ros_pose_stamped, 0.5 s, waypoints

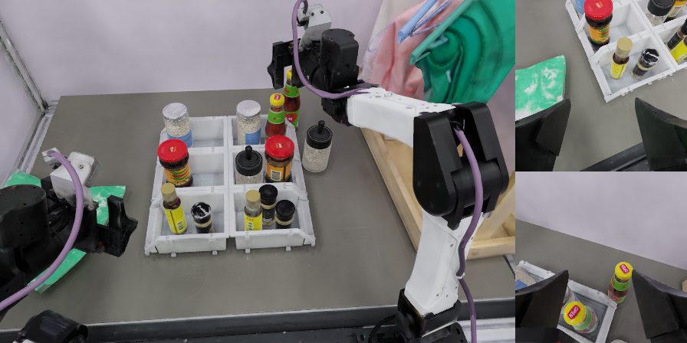R 549 -124 254, 92 38 -13, 38 -93 -2, 85. L 195 222 202, 84 -34 -41, -38 -93 0, 81. Camera -197 -7 765, 64 -4 -76, -6 -100 0
right_pose: {position: {x: 0.5489, y: -0.1239, z: 0.2544}, orientation: {x: -0.740, y: -0.138, z: -0.644, w: 0.135}}
right_gripper: {position: 0.0846}
left_pose: {position: {x: 0.1951, y: 0.2221, z: 0.2017}, orientation: {x: 0.825, y: -0.162, z: 0.532, w: 0.104}}
left_gripper: {position: 0.0814}

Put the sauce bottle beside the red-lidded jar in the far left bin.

right_pose: {position: {x: 0.5656, y: -0.1450, z: 0.2324}, orientation: {x: -0.730, y: -0.149, z: -0.654, w: 0.133}}
right_gripper: {position: 0.0863}
left_pose: {position: {x: 0.1946, y: 0.2228, z: 0.2009}, orientation: {x: 0.825, y: -0.158, z: 0.533, w: 0.105}}
left_gripper: {position: 0.0822}
